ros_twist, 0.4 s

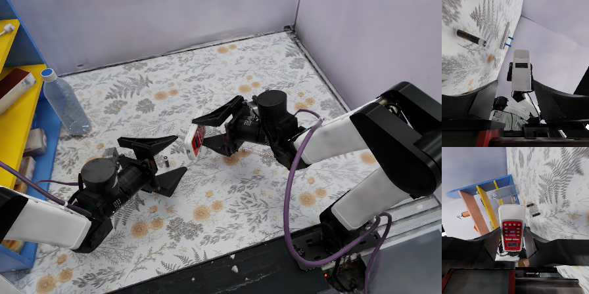R 309 -92 124, 69 66 -31, -34 -9 -94, 55. L 266 -16 117, 62 -75 -21, 38 6 92, 83. Camera -137 3 702, 55 -17 -82, -31 -95 0

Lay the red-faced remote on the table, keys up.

right_twist: {linear: {x: 0.014, y: 0.009, z: -0.009}, angular: {x: -0.26, y: -0.05, z: 0.20}}
right_gripper: {position: 0.040}
left_twist: {linear: {x: -0.009, y: 0.041, z: 0.005}, angular: {x: 0.00, y: -0.01, z: 0.01}}
left_gripper: {position: 0.084}
